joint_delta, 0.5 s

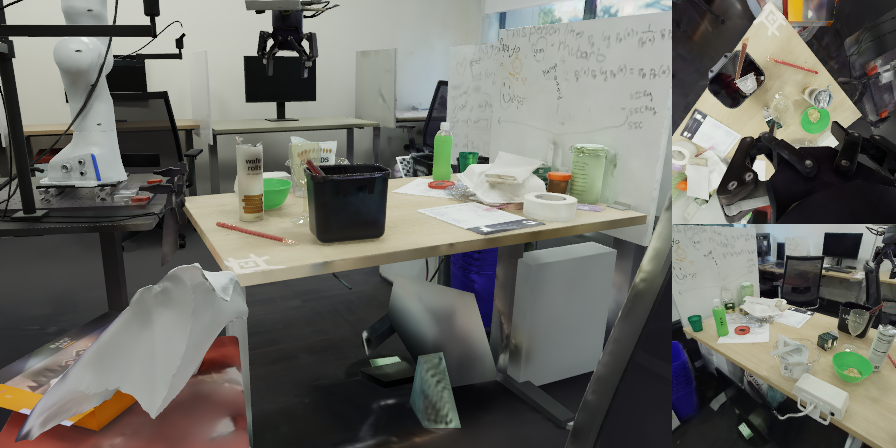R joints 1 6 -25 -110 4 112 -87, 526 -220 369, -4 3 -100, -87 50 5, 91. Camera 451 -1581 382, 14 95 -27, 99 -14 0

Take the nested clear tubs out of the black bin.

R338847550915606412117500
